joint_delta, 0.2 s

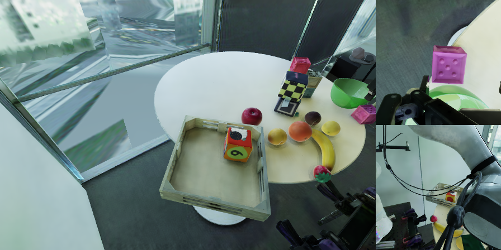R joints -23 22 -27 -121 16 138 -29, 378 -427 107, 0 2 -100, 42 91 2, 88. Camera 315 448 518, 58 -38 -72, -55 -84 0

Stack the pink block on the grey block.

R496518497506506517514500
